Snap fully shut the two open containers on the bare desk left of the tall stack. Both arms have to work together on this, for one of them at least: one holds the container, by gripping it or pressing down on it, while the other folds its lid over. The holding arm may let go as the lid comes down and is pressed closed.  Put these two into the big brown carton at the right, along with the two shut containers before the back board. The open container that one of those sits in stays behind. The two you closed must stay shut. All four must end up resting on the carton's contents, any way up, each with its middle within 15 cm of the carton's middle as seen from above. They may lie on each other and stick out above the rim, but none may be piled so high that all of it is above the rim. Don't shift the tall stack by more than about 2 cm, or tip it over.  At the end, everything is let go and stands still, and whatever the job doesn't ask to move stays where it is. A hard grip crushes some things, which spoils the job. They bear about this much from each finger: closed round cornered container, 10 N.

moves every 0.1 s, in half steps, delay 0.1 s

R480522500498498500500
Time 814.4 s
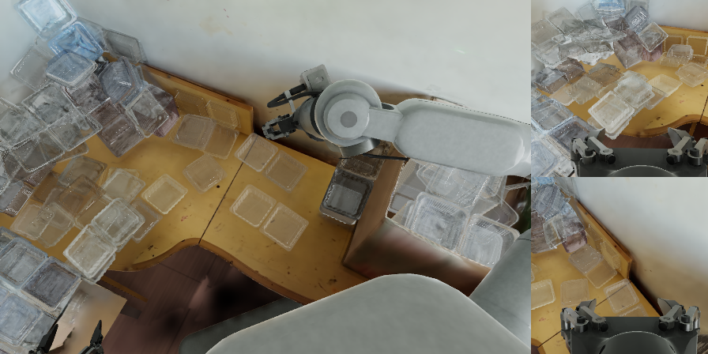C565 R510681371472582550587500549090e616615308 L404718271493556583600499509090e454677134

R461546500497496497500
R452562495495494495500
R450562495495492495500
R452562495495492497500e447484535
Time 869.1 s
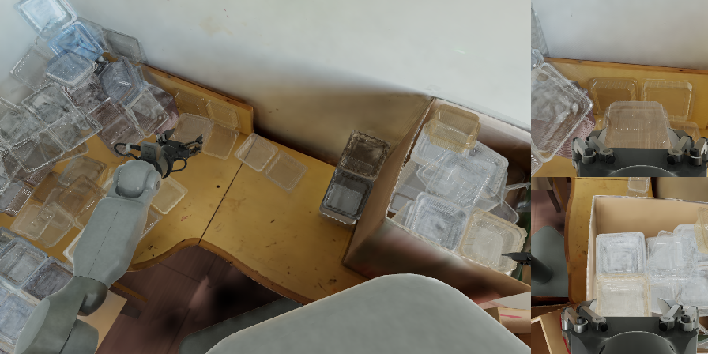C565 R606665302475594525545489589088e606580194 L445745403523552582597498475087e412686257

R502496502 L496498501
L496498501
hold
hold
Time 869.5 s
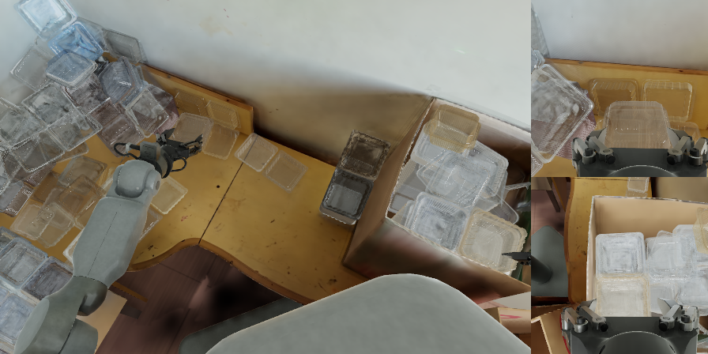C565 R606665302475594525545488589088e606581192 L445745404523552582597498475087e411687256

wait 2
R477488503511504506500 L514500474
R452476506522508513500 L530500447
R455478500518506512500 L536504449
R454490502517504514500 L542500450500502500500
R444498510522504519500e501578447 L539496445
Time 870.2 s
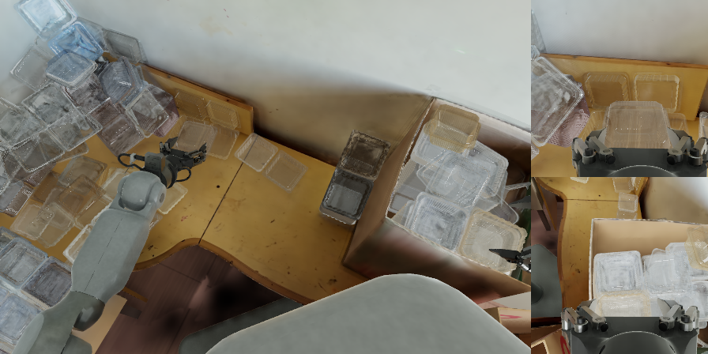C565 R598661304469587538550481584088e603588185 L449745395521552583597499476087e409690249

R452502506519504516500e506578454 L537502451
R451498510518502518500 L537500451
R443498516520500523500 L535498442500502500500
R452500512517500518500 L534502450e484504470
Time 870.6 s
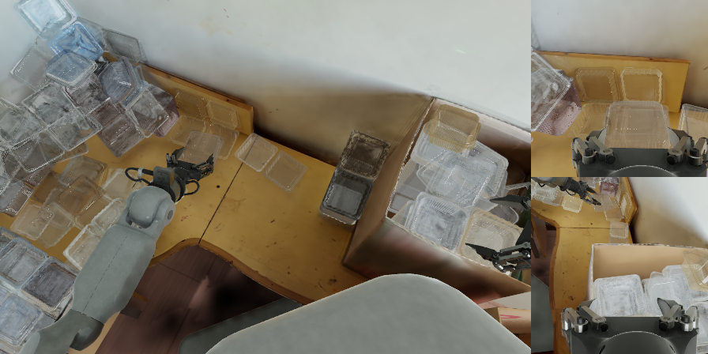C565 R588660306459576550555477580088e604601177 L455745384521553582597500475087e407693242

R452500514514498520500e520580484 L536500451
R444500522517498524500e529592490 L537500443502502502500
R450498522516496520500 L538506449
R444498522513494523500 L534520456
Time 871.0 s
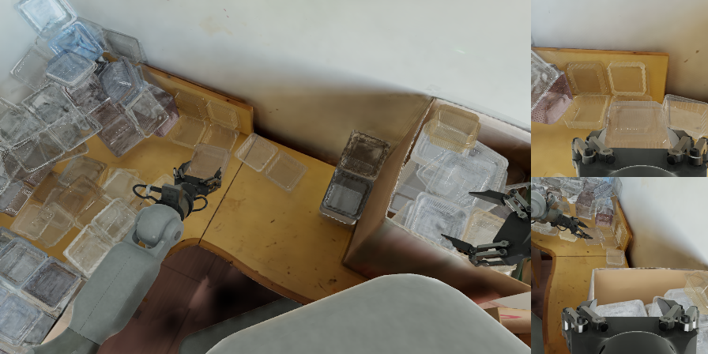C565 R580660310450564558558476578088e607614175 L462745374522552582597500475087e405695235

R436498531514494528500 L526532459
R427500535514492530500e542570522 L523548462e500506484
R425500535512490529500e548568531 L516550475e502504492
R443498526509492523500 L507536487
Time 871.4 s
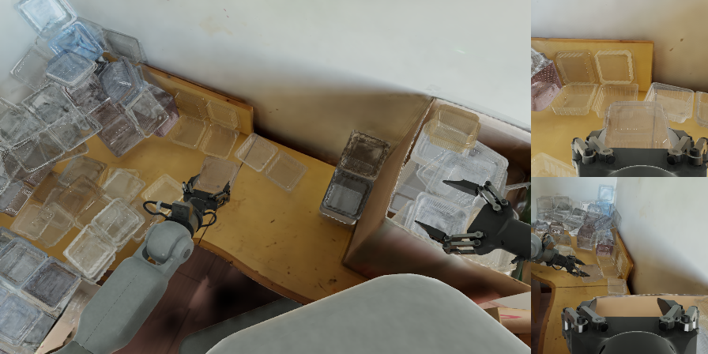C565 R568660317438548562560480577088e613624178 L466752368522552583597500474087e405696232

R443498526506492520500 L502526492
R435498533503492521500 L505520497
R430498530503490521500 L505520497
R430500530500488516500 L507514497498502500514
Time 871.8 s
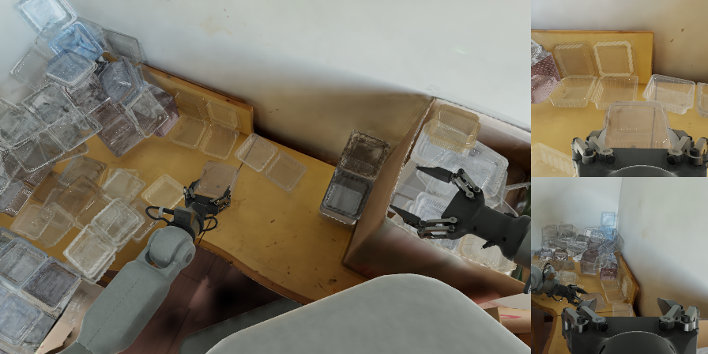C565 R558659324430537561560485578088e622631186 L465756367521552583597501475087e405697231

R429500533498488516500 L507506497
R427500533497488514500 L504502499
R427504533494490511500 L504492501
R425506533492488507500 L504486501
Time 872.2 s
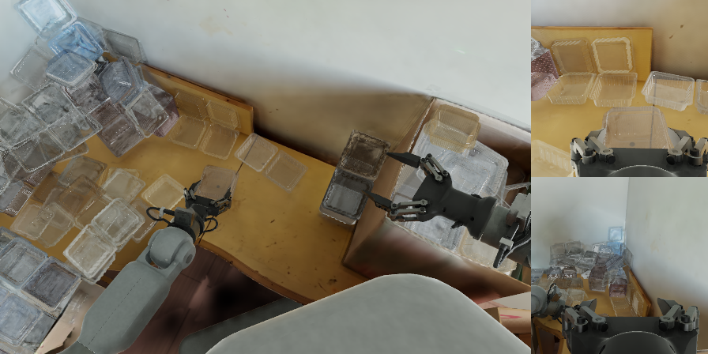C565 R546660332424531557558493581088e632633201 L466757367522553582597500474089e405697231

R426506531492486507500 L504480501
R428510531491486502500 L497466487
R428516531490488500500 L492452472
R426514531490486500500 L493446466
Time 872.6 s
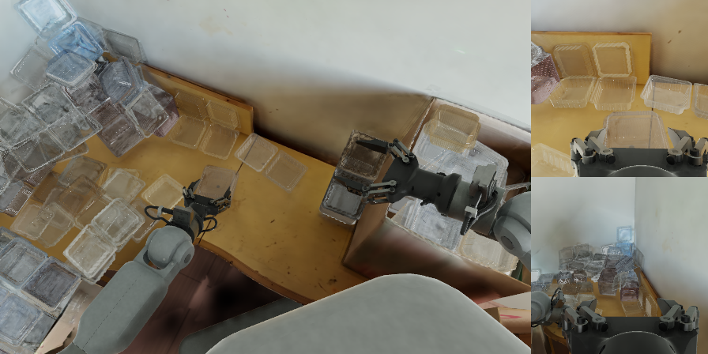C565 R534662339420533550553500585088e641634222 L464750365522553582597501474089e402695229

R428522527489486495500 L492464451
R430528528489486494500 L488478442e463478455
R429526525491486494500 L483490437e462474451
R433532524492486492500 L486492452498508502495
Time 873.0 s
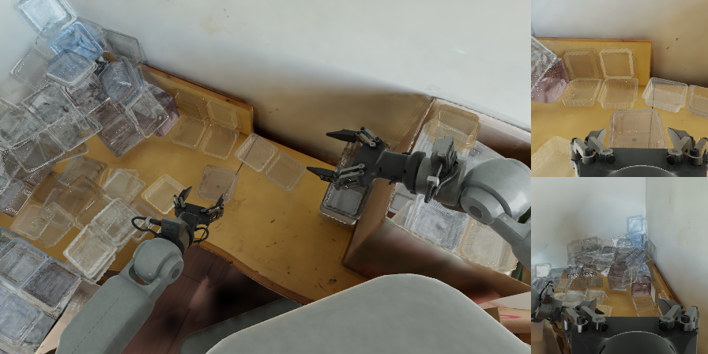C565 R521667346418540541547505588088e644634245 L461745354522553582597501474089e396691221

R434538522492486490500 L487498464496516501495
R436540523492488490500 L481498473495518503494
R436546519492488490500 L478496479497520505494
R439550517492488490500 L482496482495524503494
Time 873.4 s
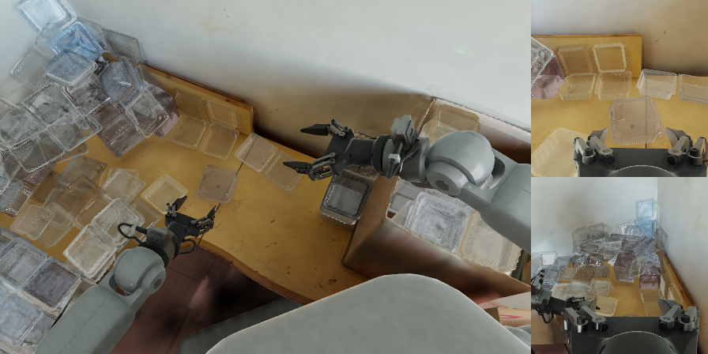C565 R510675351419548533541507591088e642633266 L458744348531556577592501462082e389684217

R441552518492488488500 L477498485495522503494
R445554517492488488500 L470500487495520505494
R446556515492490488500 L474502486495522505494e475458511
R448558515495490487500 L472502488495522505494e477460511
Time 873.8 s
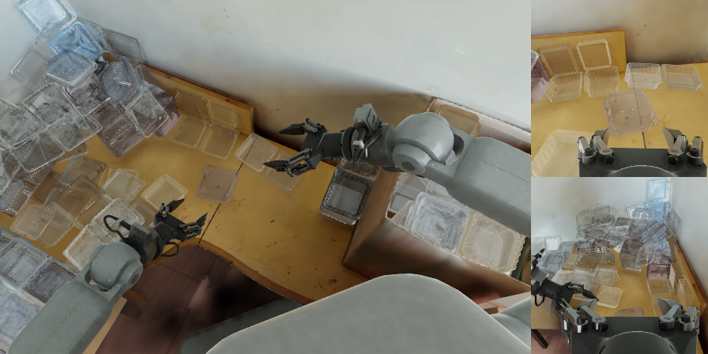C565 R501685356421556526536508593088e636633283 L454744344543559568584501446075e384677217

R448558511495490487500 L470502487494522507494
R450560513495490487500 L470502485495522505494
R452560512497490487500 L470500487495522505494
R455562510497490487500 L468502487493520505494
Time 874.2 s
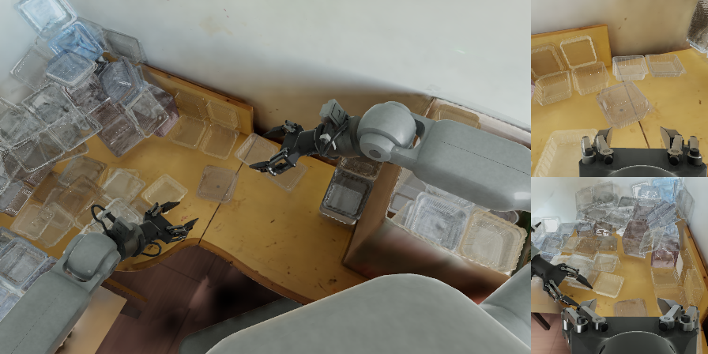C565 R492697360426564520531508595088e627634297 L449744340552563558574501432068e380670219

R455566509497492487500 L470500487495522505494
R457566509497492487500 L470502487495522505494
R457568507497492485500e437484562 L479502495497510503494
R459568507497492485500e433478561 L489502502500502502494
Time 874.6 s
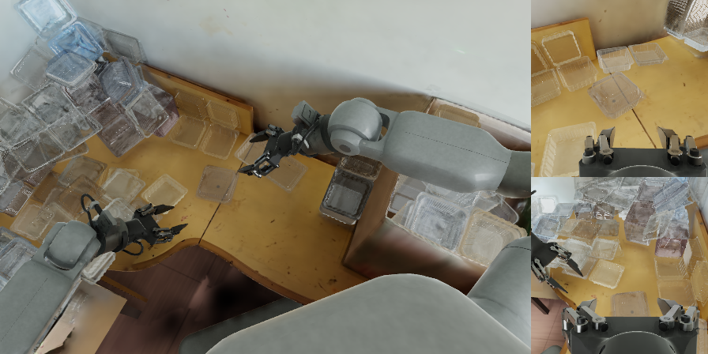C565 R485710362431571515528507596088e617634309 L444744338557566548564501423061e379666221

R461562510500492484500 L500504498500500500494
R463562510500494484500 L500502500500500500494
R466568507498494483500 L500502498498500500494
R468570505498494483500e424484547 L502502498498500500494
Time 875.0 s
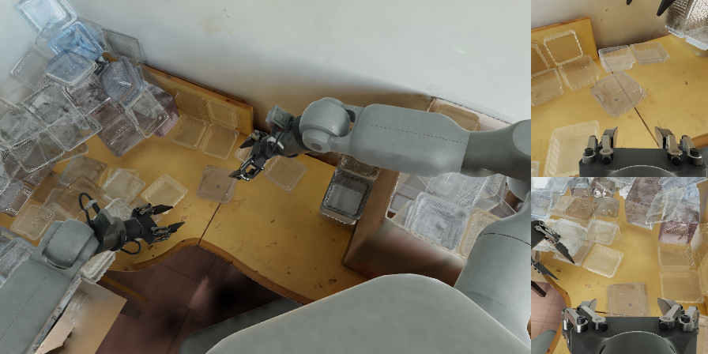C565 R479723365439579512526505597088e604632319 L444744338557567548564500423053e379666222

R471572504500496484500e421478544 L502500500500500500494
R472568506502496482500 L502500500500500500494
R474564505500496484500 L502500500500500500494
R482544500498498489500 L502500500500500500494
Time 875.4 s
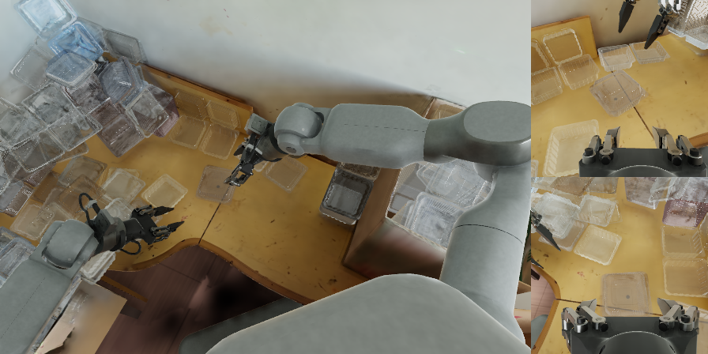C565 R475736367449585511525503597088e591630326 L444744338557567548564500423046e379666222

R489538495500498492500e449476517 L502500500500500500494
R492538498500498492500e447468517 L500500500500500500494
R495532503503498488500 L500500500500500500494
R493524503502500492500 L500500500500500500494
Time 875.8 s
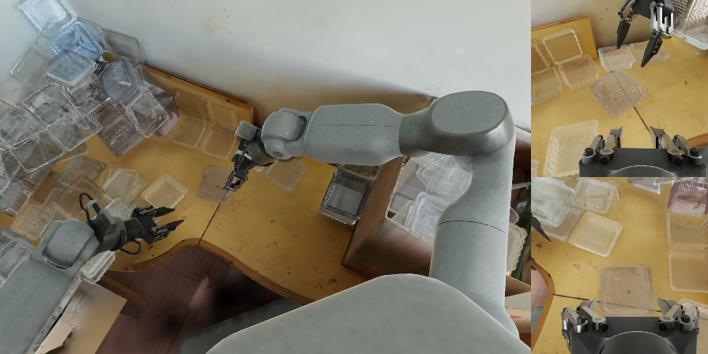C565 R473743368454588511525501597088e582629329 L444744338557567548564500423039e379666222

R493522496499498494500 L500500500500500500494
R497522497e461478508 L500500500500500500494
R497516497499498496500e461470508 L500500500500500500494
R500510502501498494500 L500500500500500500494
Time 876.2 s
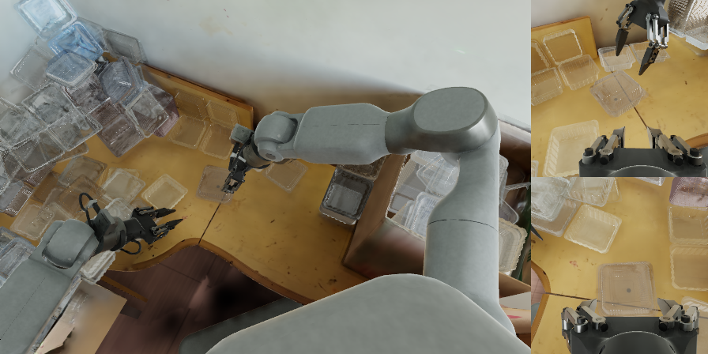C565 R473748367457590510525502597088e576627330 L444744338557567548564500423032e379666222

R494508501 L500500500500500500494
R496512499501500496500 L500500500500500500494
R498514498e466480505 L500500500500500500494
R497510497e467474503 L500500500500500500494
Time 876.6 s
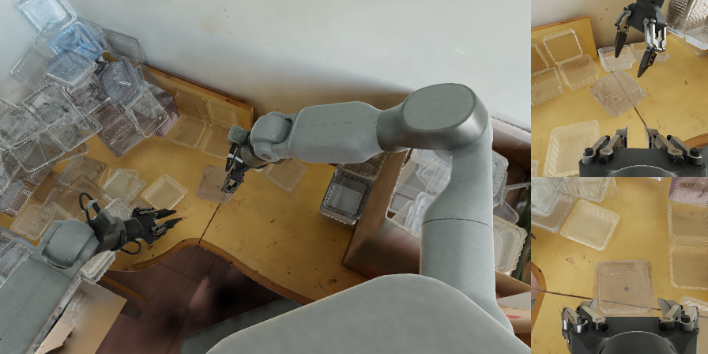C565 R472750367458590510526501596088e572625331 L444744338557567548564500423024e379666222

L500500500500500500494
L500500500500500500494
L500500500500500500494
L500500500500500500494
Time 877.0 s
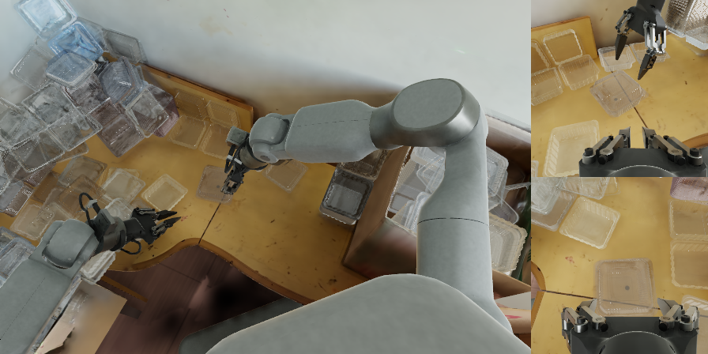C565 R472750368459590510526501597088e569623331 L444744338557567548564500423017e379666222

L500500500500500500494
L500500500500500500495
L500500500500500500495
L500500500500500500495
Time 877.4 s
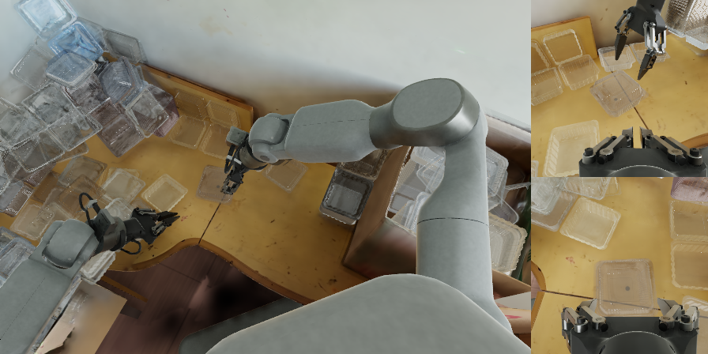C565 R472750368459590510525500597088e569623331 L444744338557567548564500423010e379666222

L500500500500500500495
L500500500500500500495
hold
hold
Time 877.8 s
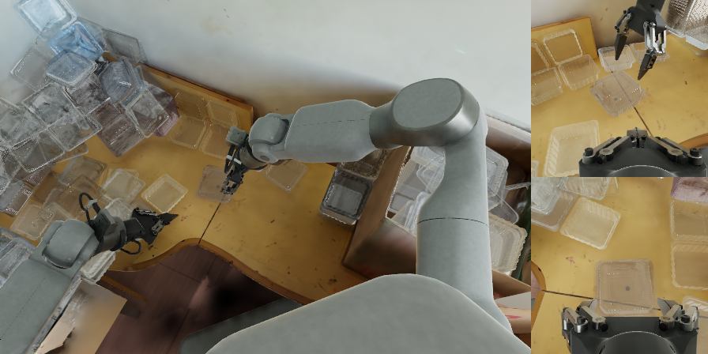C565 R472750368459590510525500597088e568623331 L444744338557567548564500423000e379666222

hold
R476516505500496500500
R455528510500492500500 L500500500500500500507
R458528505500492498500
R473524502e456508503
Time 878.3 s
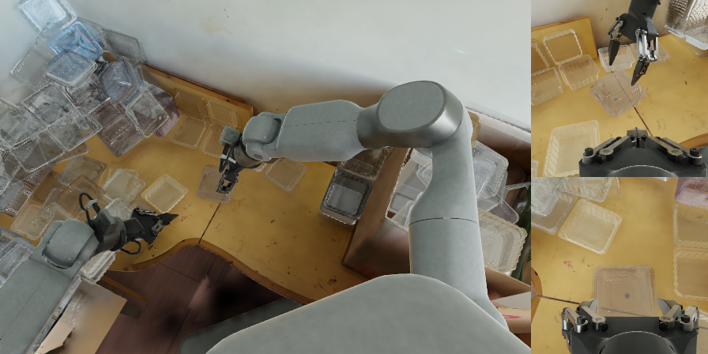C565 R466753370459591509522500598088e563625332 L444744338557567548564500423000e379666222

R484526500e465506502
R496524499
R498520498
R500514498
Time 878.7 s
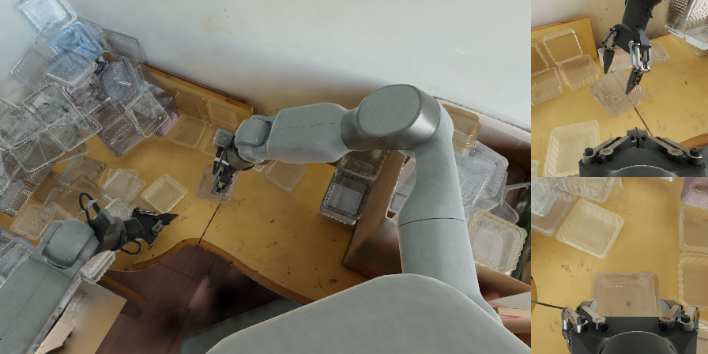C565 R464757370459591509521500598088e558627332 L444744338557567548564500423000e379666222

R503512497
R503506497500500500495
R502504498500500500495e492494500
R502504498500500500494e492494500
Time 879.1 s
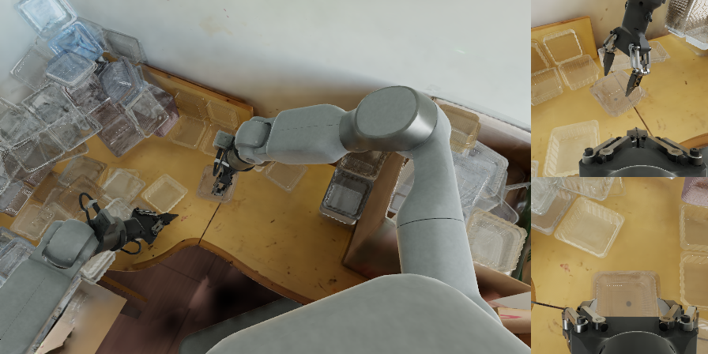C565 R464758370458590509522500598086e557627332 L444744338557567548564500423000e379666222

R503504497500500498494
R503504497498500500495
R501504496498500500495
R502496498500500500507
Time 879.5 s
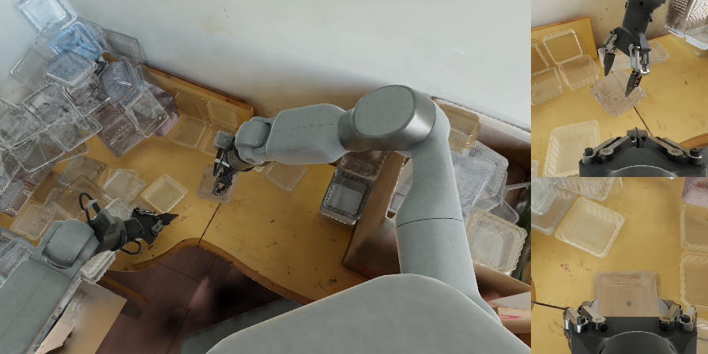C565 R464758370458590509521500598085e557626332 L444744338557567548564500423000e379666222

R502488498
R502468498
R499450506
R496462507
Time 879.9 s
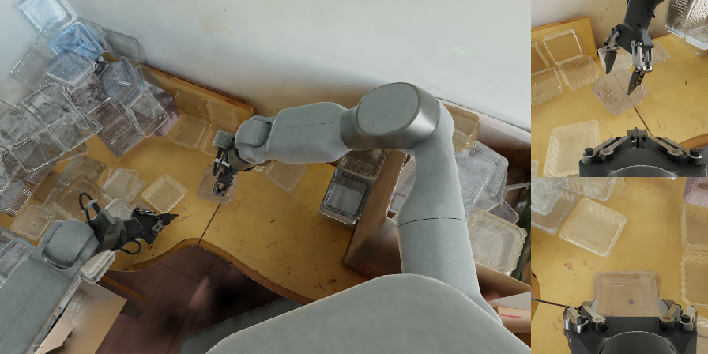C565 R465754369459591509521500598085e557624332 L444744338557567548564500423000e379666222

R495480505e497482497
R500494500e494490499
R498496502
R496496499
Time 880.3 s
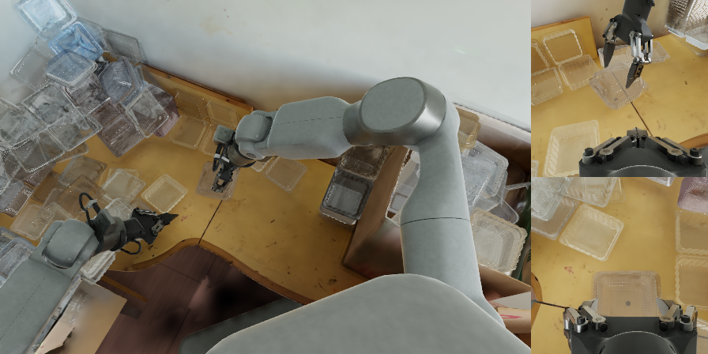C565 R465752370459591509521500598085e558621332 L444744338557567548564500423000e379666222

R496496499
R498496502
hold
hold
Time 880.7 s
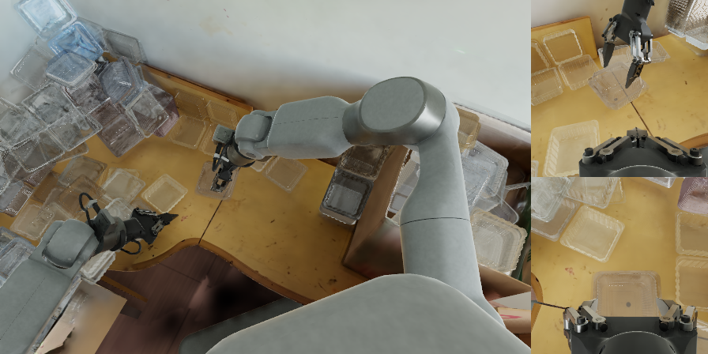C565 R464751370458590509521500598085e560620331 L444744338557567548564500423000e379666222

hold
R494456499495510511500
R491412496493522523500
R500386502493526531500
R511386494491524533500
R526392492491522533500
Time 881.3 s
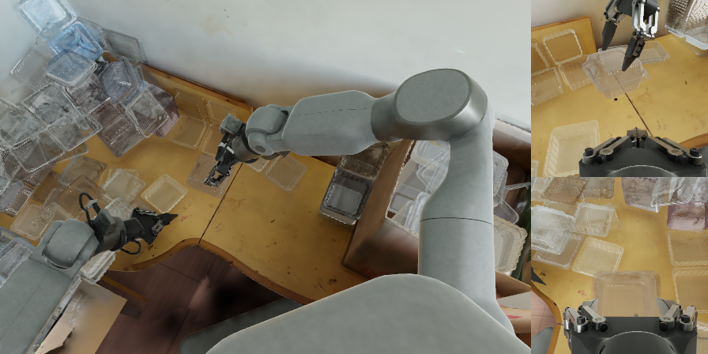C565 R464730367441580511536513592085e577615328 L444744338557567548564500423000e379666222

R533392491491522533500
R543394489491522533500
R548394488492520535500
R558398486492518535500
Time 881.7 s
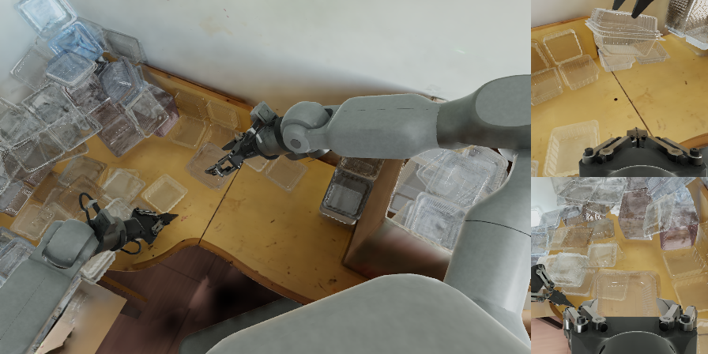C565 R471709363426565515543528586085e600614318 L444744338557567548564500423000e379666222

R563400485491518533500
R571400485491518533500
R573402483493518533500
R583408486495516532500
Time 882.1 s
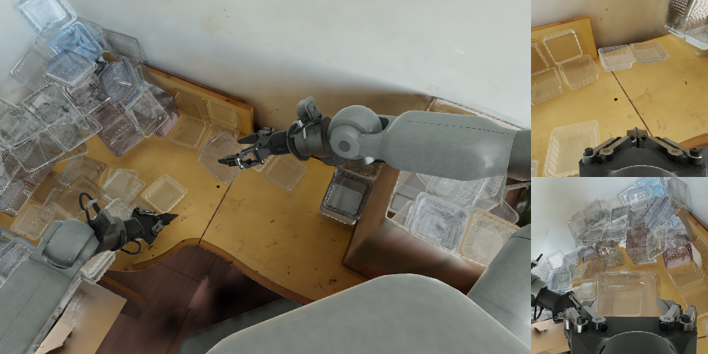C565 R482692360416551520544542580085e620619303 L444744338557567548564500423000e379666222

R586408482495512530500
R593412488496510528500
R596410491500508527500
R597416495503504523500
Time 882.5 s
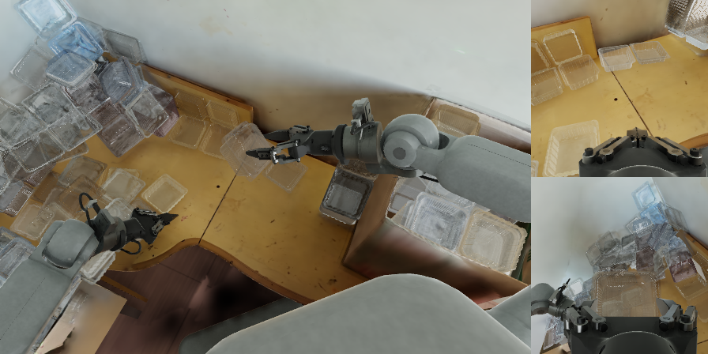C565 R499675354409535522538551577085e636631281 L444744338557567548564500423000e379666222

R595424496506500520500
R587440503508498512500
R578454507508496508500
R572458506509496506500
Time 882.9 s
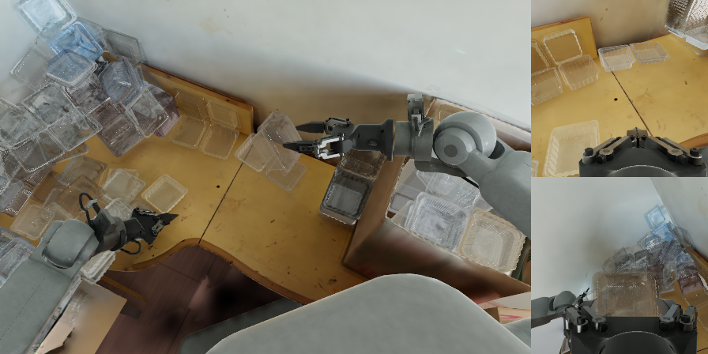C565 R514663351405526518529551581085e642643264 L444744338557567548564500423000e379666222

R573466502509494504500
R574466498512492503500e506498473
R576470500510492500500e505488479
R575480496511492494500
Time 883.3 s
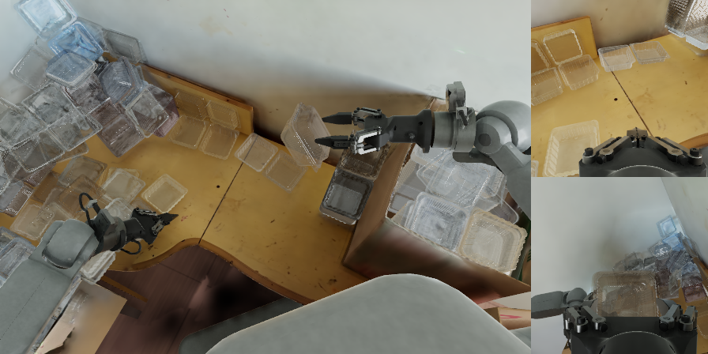C565 R528656349403523512521545587085e643645258 L444744338557567548564500423000e379666222

R575482494514492493500
R574478490515492495500
R573480485514496491500
R572480481515498489500e505490460
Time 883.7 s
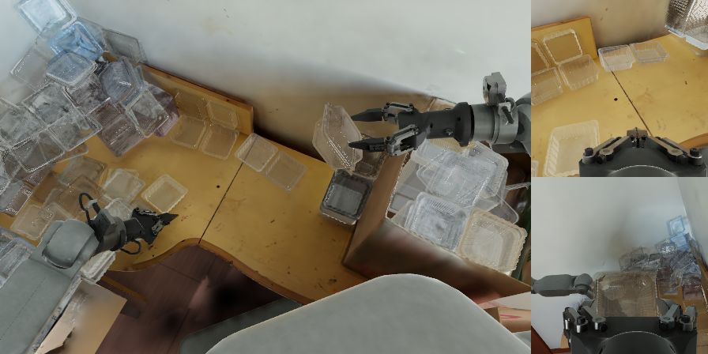C565 R542653346404528507517535592085e643645254 L444744338557567548564500423000e379666222

R571476477517500489500e506482454
R570488470514504483500
R567490464515508481500
R562484462514508483500
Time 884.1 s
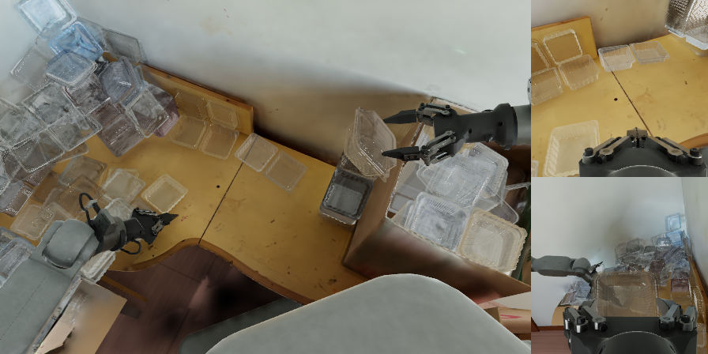C565 R554649339408538511520522595085e644644244 L444744338557567548564500423000e379666222

R560486460513510478500e500474424
R559490458514512474500e498458416
R560502450509516469500
R560506450507518469500
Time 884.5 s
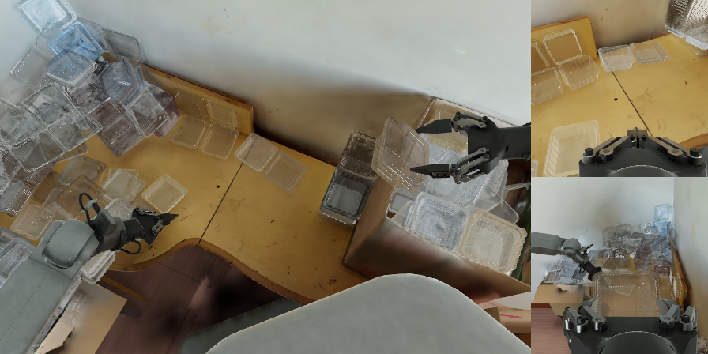C565 R566648331417552521530509595085e643640230 L444744338557567548564500423000e379666222

R554508450505518466500e480452405
R552516452504520464500e476432403
R546538457496518460500
R541548464493514459500
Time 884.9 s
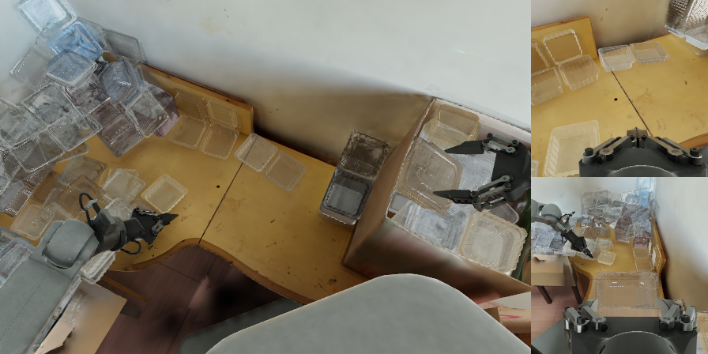C565 R576651322435569532542498591085e639631215 L444744338557567548564500423000e379666222

R524552475492508463500e478420460
R514550483492506472500e480412471
R516550485489504475500
R510528490493502486500
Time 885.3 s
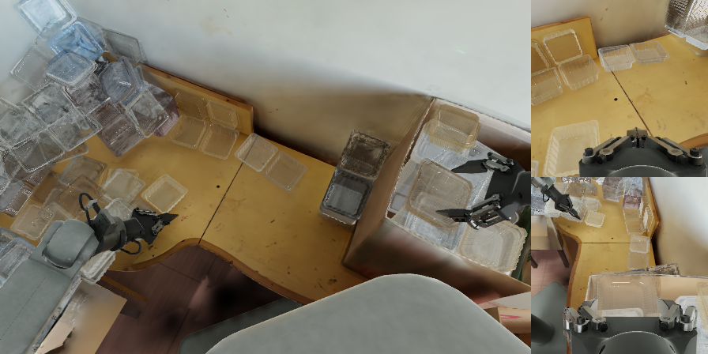C565 R579661318453583530545493589085e636618209 L444744338557567548564500423000e379666222

R505522497494502490500e487444495
R504524501496502489500e482432496
R508528493493500486500
R505520495494500490500
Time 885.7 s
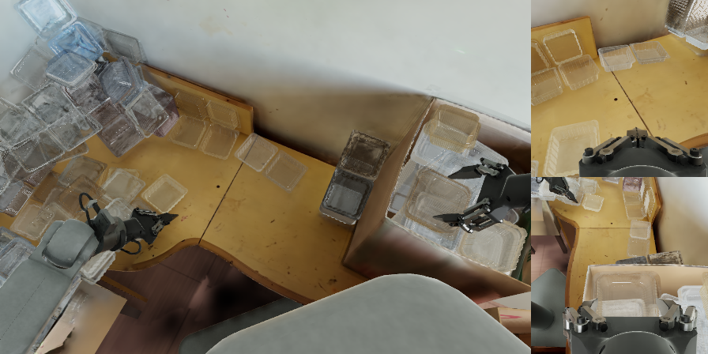C565 R579666318459587527545493589085e634609209 L444744338557567548564500423000e379666222

R502516498495502493500e483446502
R502516500497500493500e478436499
R509518496496502491500
R507516497496502491500
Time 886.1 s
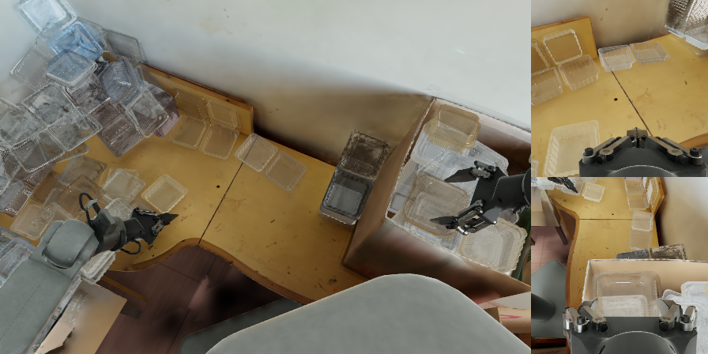C565 R579669318462589526545493589085e631600209 L444744338557567548564500423000e379666222

R502510498497500493500e477448503
R502506500e477452501
R509504496
R504500499
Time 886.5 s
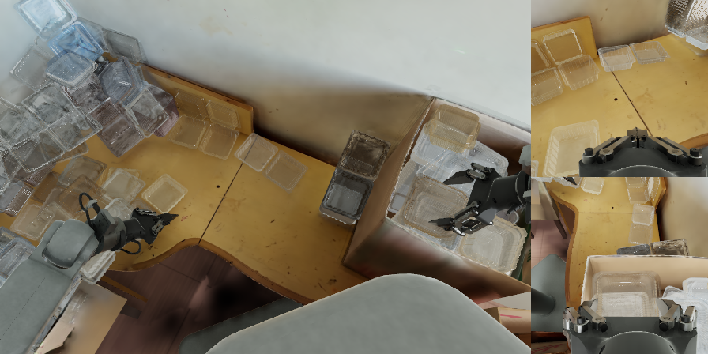C565 R579670318464590524544493589085e629595210 L444744338557567548564500423000e379666222

hold
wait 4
R500500500500500500514
hold
hold
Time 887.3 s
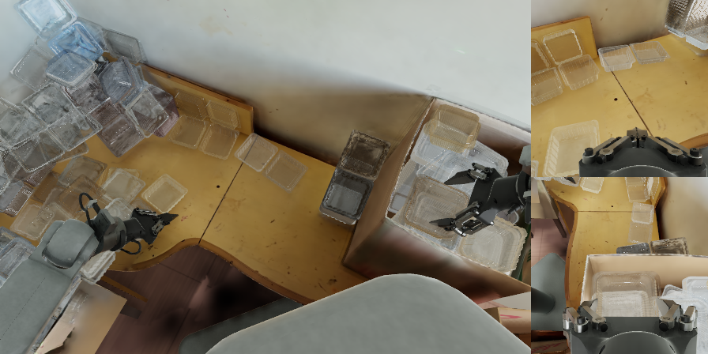C565 R580670318465590525544493589088e628594210 L444744338557567548564500423000e379666222

hold
hold
hold
R500492500
R500484500
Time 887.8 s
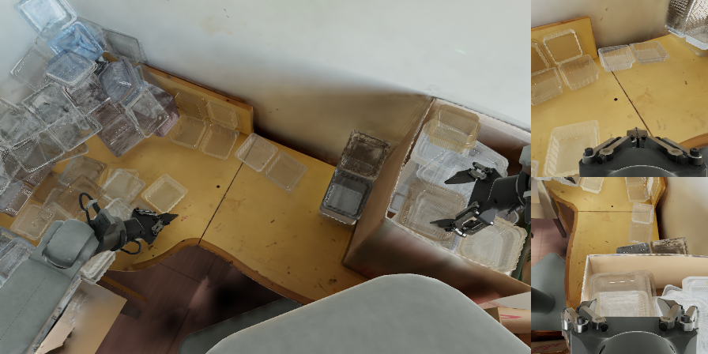C565 R580670317465590524544493590088e628594209 L444744338557567548564500423000e379666222

R490464510512500511500e474480470
R479446520526498522500e468498448
R478456524530502523500
R465466529529502525500
